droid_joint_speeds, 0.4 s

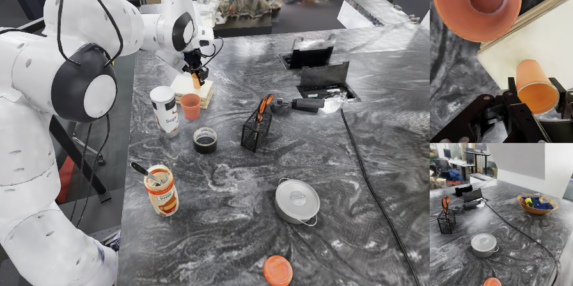R joints 32 20 17 -100 -13 129 30, 486 492 97, 18 8 -98, -40 92 0, 40. Camera 284 -285 697, 21 59 -78, 94 -33 0

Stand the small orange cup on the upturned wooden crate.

[0.00, 0.00, 0.00, 0.00, 0.00, 0.00, 0.00, 0.55]
